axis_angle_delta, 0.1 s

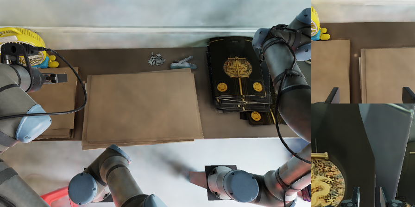R 606 -576 141, 1 0 -100, -4 -100 0, 32. L 378 380 423, 49 1 -87, 1 -100 -1, 87. Camera 66 16 1002, 34 0 -94, -2 -100 -1

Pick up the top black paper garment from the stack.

right position: 1.2 -1.1 -2.7; rotation: -0.11 0.99 0.00 0.6; gripper: 3.2
